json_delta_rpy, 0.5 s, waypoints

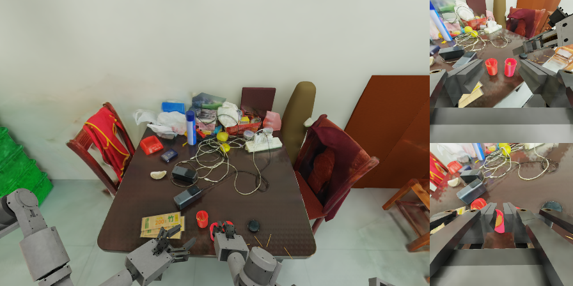R 470 -29 121, 75 12 -65, -2 -98 -21, 11. L 414 104 172, 68 -57 -45, -64 -77 0, 60. Base. Camera 105 -1 900, 73 0 -68, -1 -100 0

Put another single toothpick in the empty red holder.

{"right": {"position": {"x": -7.0, "y": -20.4, "z": 20.1}, "rotation": {"roll": 5.2, "pitch": 20.4, "yaw": -24.6}, "grip": 0.17}, "left": {"position": {"x": 0.0, "y": 0.1, "z": 0.1}, "rotation": {"roll": 0.0, "pitch": -0.2, "yaw": -0.1}, "grip": 0.83}}
